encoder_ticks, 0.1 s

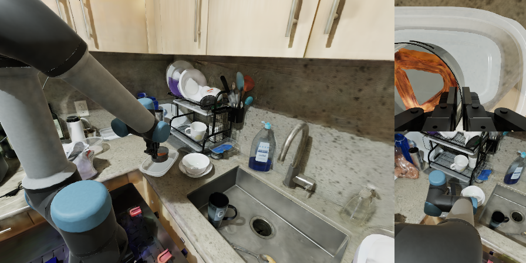R joints -161 -89 137 -146 -88 77, 337 266 104, 13 8 -99, -84 -52 -15, 5. Camera 3 -397 579, 63 66 -42, 73 -68 3
214,1032,3607,383,1048,2926,5

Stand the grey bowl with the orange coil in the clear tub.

213,1059,3619,346,1048,2925,0
